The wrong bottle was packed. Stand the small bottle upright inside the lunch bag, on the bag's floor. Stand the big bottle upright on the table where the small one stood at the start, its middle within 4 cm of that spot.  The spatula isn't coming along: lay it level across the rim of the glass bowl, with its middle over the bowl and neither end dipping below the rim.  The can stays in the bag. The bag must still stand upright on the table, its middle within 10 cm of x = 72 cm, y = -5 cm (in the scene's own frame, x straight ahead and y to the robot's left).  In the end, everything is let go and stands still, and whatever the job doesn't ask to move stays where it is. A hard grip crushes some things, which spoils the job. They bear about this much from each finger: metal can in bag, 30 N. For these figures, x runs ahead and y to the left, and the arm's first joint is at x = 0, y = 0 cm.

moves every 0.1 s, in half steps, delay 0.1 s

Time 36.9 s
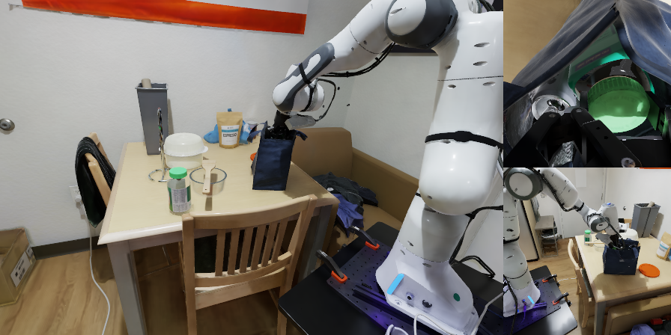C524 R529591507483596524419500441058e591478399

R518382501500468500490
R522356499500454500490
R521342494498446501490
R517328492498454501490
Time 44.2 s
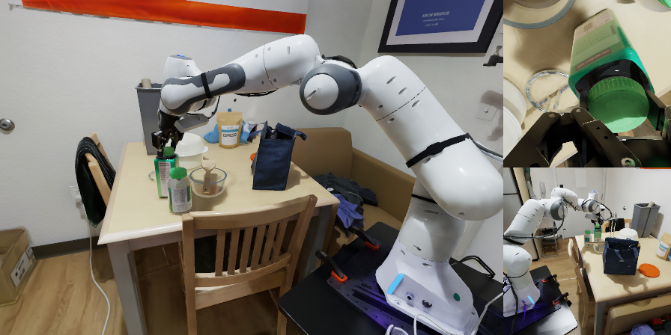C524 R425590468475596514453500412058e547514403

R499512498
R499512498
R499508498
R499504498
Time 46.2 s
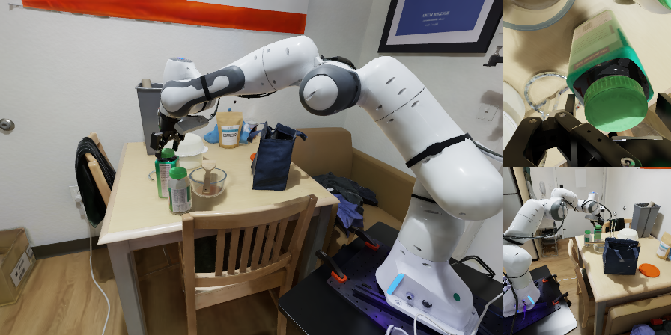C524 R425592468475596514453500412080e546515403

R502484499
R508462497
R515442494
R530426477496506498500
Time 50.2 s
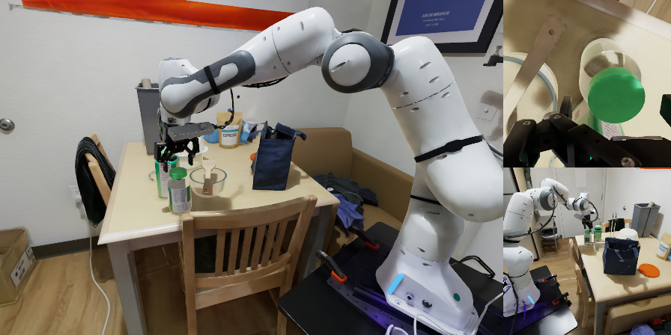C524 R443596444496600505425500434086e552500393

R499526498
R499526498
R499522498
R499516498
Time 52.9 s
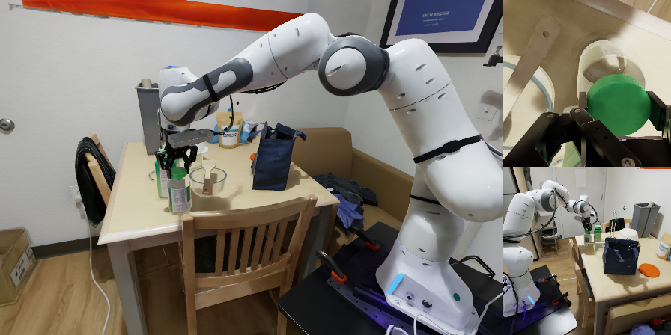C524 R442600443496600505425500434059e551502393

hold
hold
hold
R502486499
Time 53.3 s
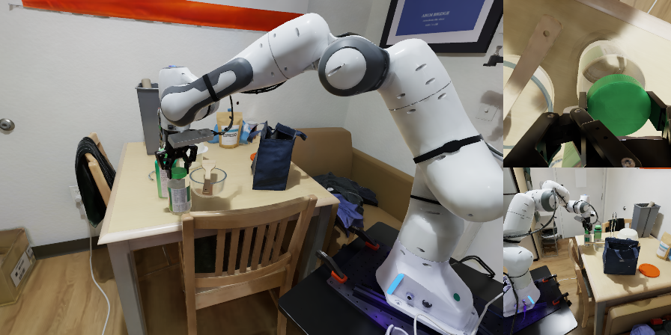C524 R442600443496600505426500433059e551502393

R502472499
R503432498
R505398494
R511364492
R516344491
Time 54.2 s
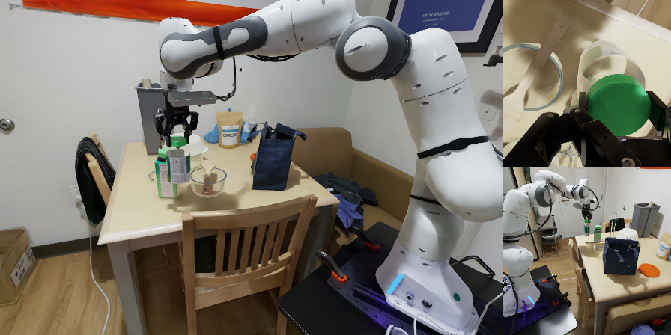C524 R444569444494600505426499433059e558493392

R626394585
R640402590499502496490
R646404585
R647406580
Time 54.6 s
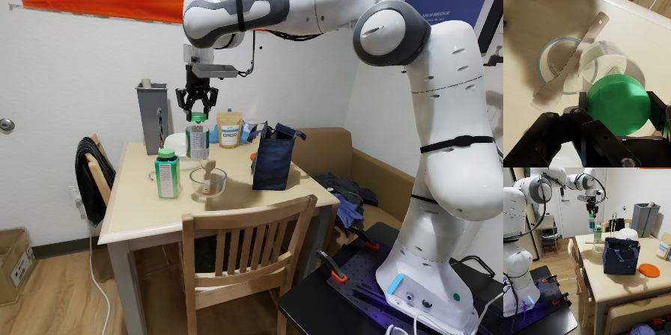C524 R460552458494600506425499434059e567487393

R646406578
R643408578
R644420579
R644432582
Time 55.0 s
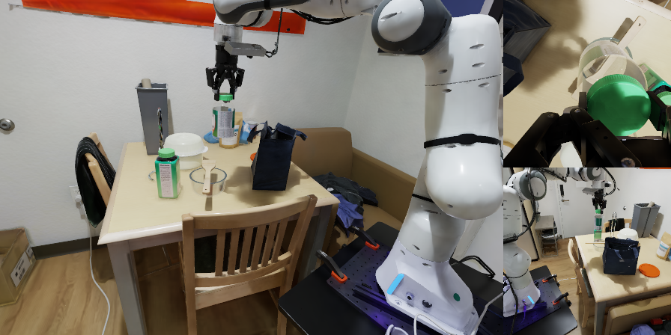C524 R478538471495600506425500434059e576482394

R646456585
R647474587
R650492587
R651504589
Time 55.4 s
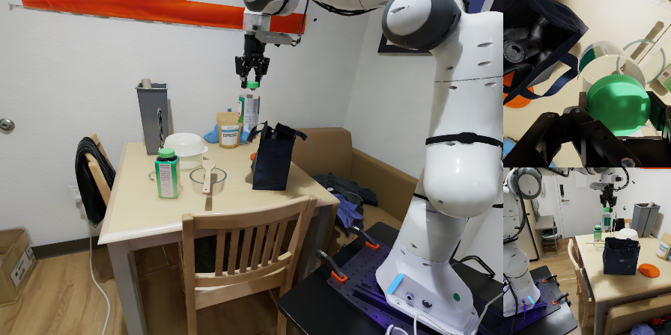C524 R503528489496600507425502434059e585479396

R644508582
R635510577494500502490
R597508553494500505490
R565506534495500506490
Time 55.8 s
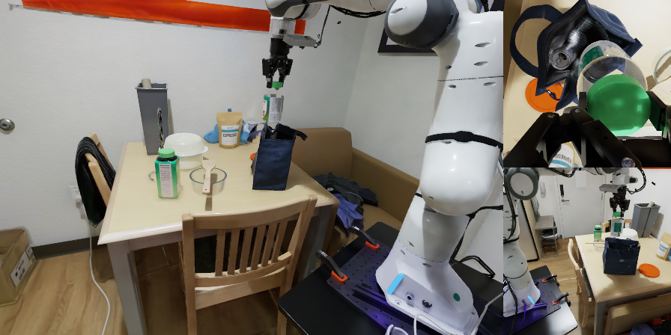C524 R526529504498600507425503434059e590478399

R528504511496500505490
R506502498
R493502490
R492500489
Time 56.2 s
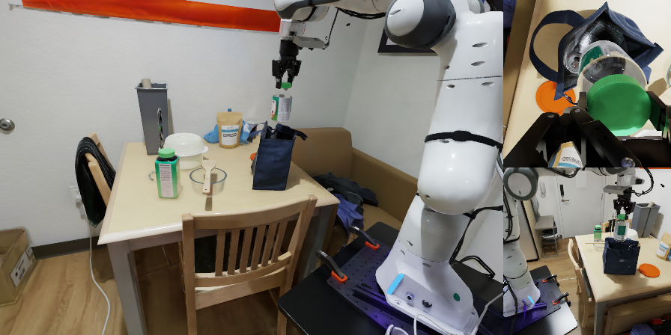C524 R533529508498600506425502434059e592478400

R492500489
R493500490
R498500494
hold
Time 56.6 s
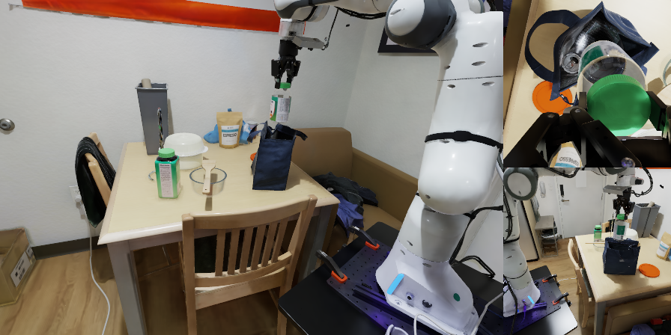C524 R532530507496600505425501434059e592478399

hold
hold
hold
hold
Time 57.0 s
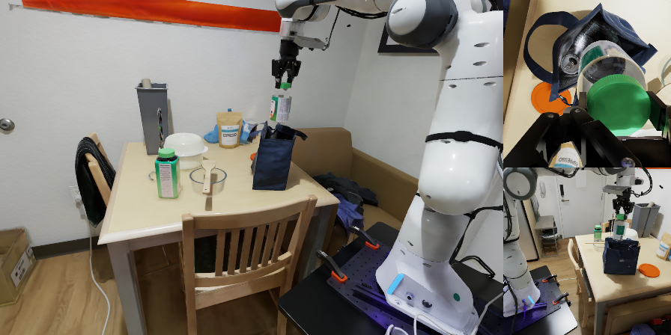C524 R532530507496600505425500434059e592477399

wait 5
R498530501
R498560501
R500570500
R502582496
R502586493
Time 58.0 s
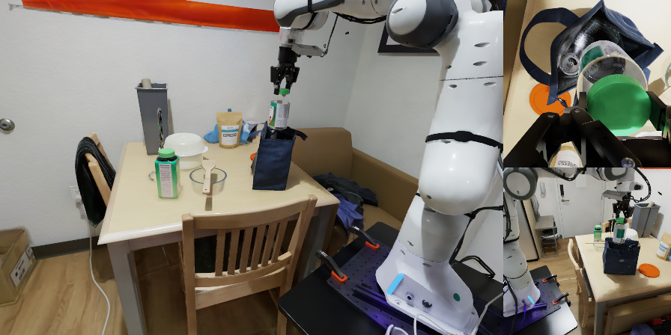C524 R532537508495600505425500434059e592477399

R502574493
R504578492
R504580492
R504570492
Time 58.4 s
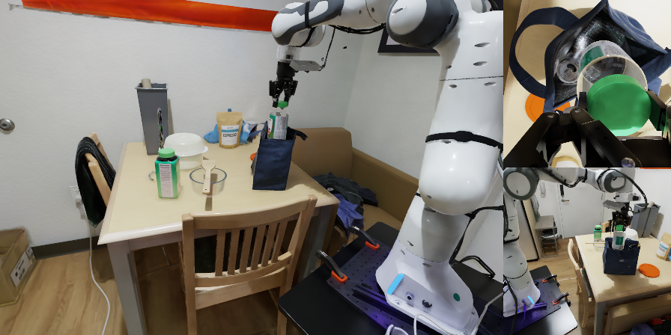C524 R532550508496600505424500434059e592477399

R501576492
R500580493
R498572494
R496580495
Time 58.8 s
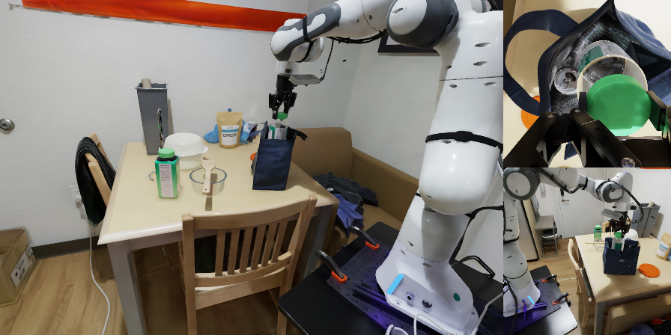C524 R533561507496600505424500435059e592477399

R496586498
R494586499
R494594502
R494596502
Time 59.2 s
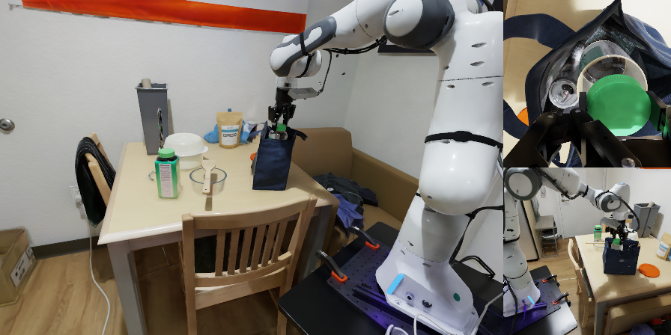C524 R533573507496600506424500435059e591478400

R492592503
R492570503
R494558505
R494548505
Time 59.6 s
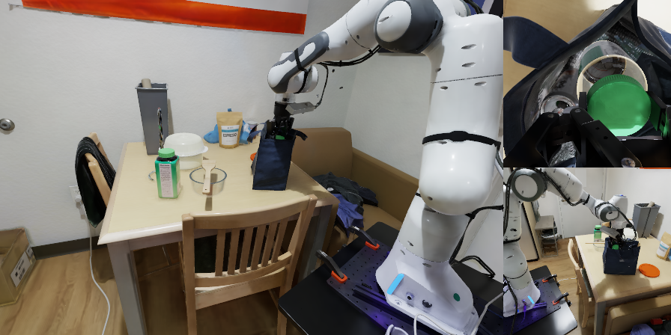C524 R533585506496600506424501435059e588480402

R494544505
R494540505
R495536506
R495530506
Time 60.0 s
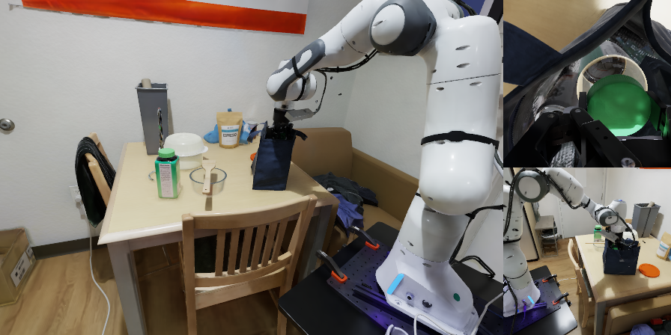C524 R533592506496600506424501435059e586481404

R495526506
R495524506
R495524506
R495524506
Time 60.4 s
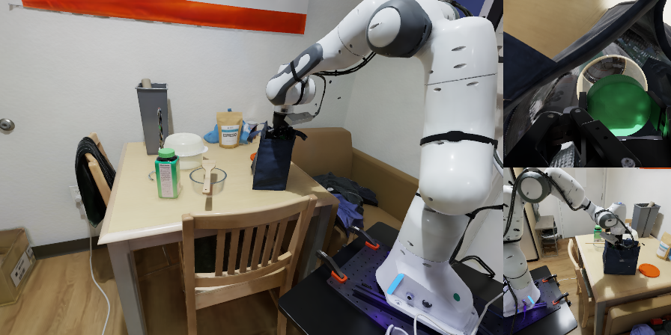C524 R533596506496600506424501435059e585482405

R495520506
R494514505
R494508505
R495506504
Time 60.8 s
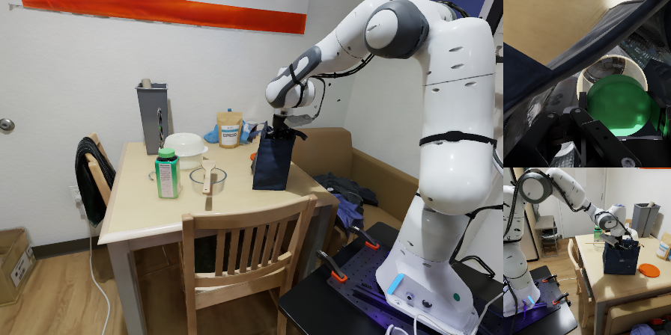C524 R533598506496600506424501435059e584483405

R495504504
R496504505
R496504505
R496502505
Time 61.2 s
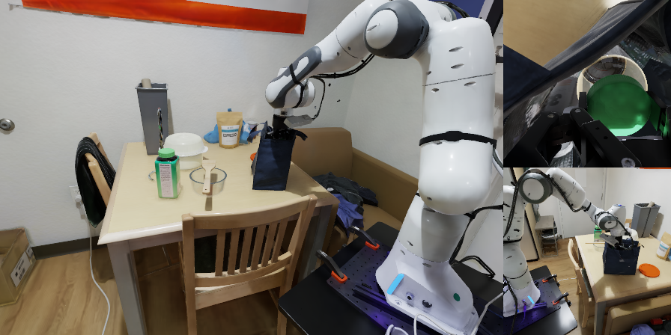C524 R533598506496600505425500434059e585483406

R496502505
R496500505
R496500505
R498498504
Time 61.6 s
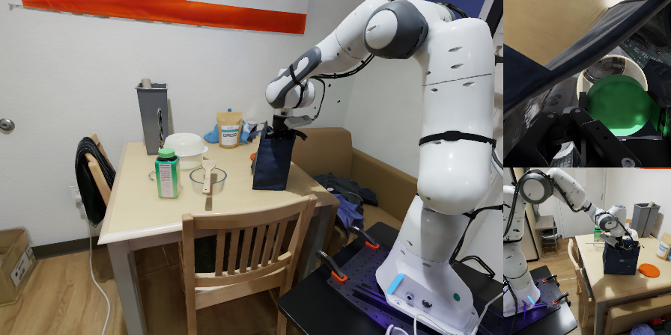C524 R533598506495600505425500434059e585483406

hold
hold
hold
hold
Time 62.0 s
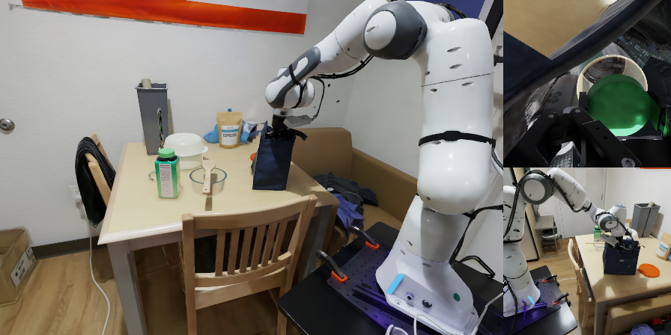C524 R532598507495600506425500434059e584483407

hold
R490500497
R479500498
R465500496
R456500495
R452502496
R449502496
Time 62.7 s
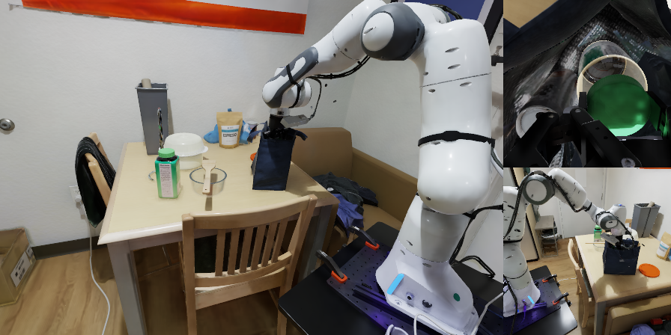C524 R528598507495600506426500433059e583484407

R452502496
R455500496
R462500496
R469500496
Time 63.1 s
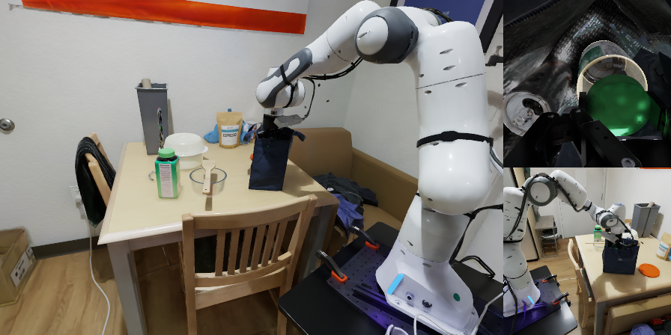C524 R521598507495600506426500433059e580486408

R475502496
R479502496499506498490
R490504497
R499506496
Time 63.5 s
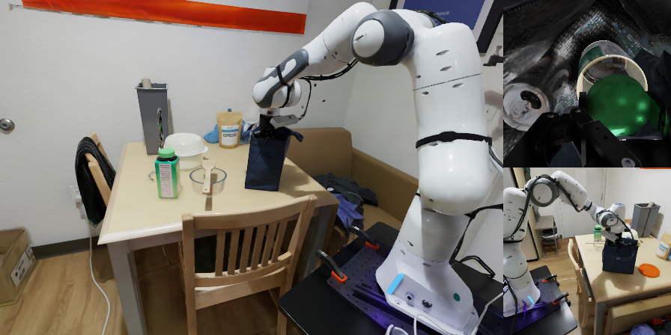C524 R518599507495600506426500433059e579487409

R508506494
R509504496
R508504497
R506502495
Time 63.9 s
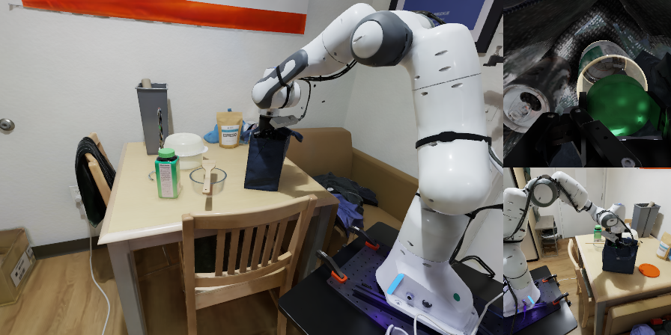C524 R518599507495600505426500433059e579487409

R506502495
R505500494
R505500494
R505500494
R504500495
R504500495
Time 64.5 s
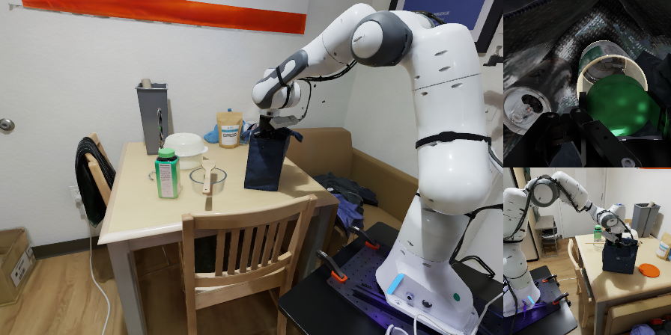C524 R519600507495600505425500434059e579488409

R504500495
R502500493
R502500493
R502500496
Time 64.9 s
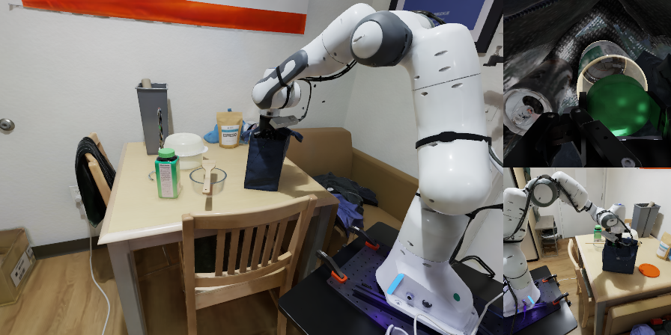C524 R519600507495600505424500435059e578487409

R502500496
R502500496
R502500496
hold
hold
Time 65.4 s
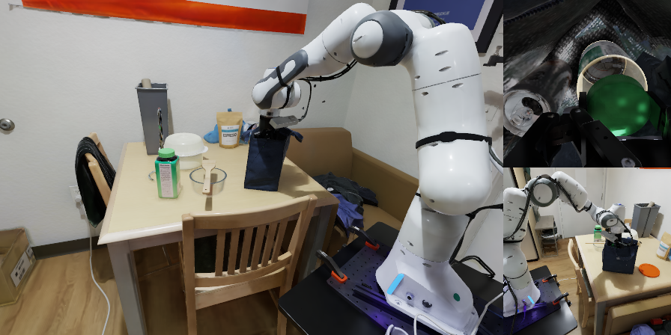C524 R519600507495600505424500435059e578487409

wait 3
R494494502
R487490502
R478490504
R471490504
R468490507
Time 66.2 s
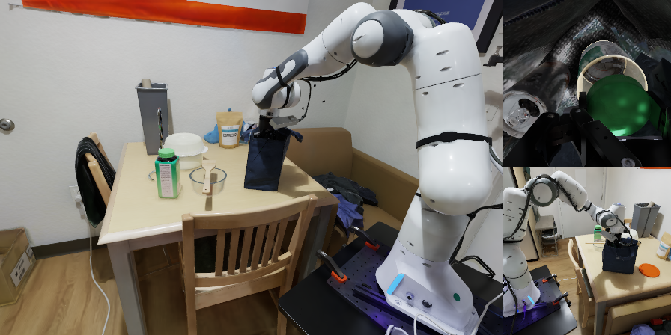C524 R518600506495600505424500434059e578487408

R471490512
R474494515
R476498518
R484502519
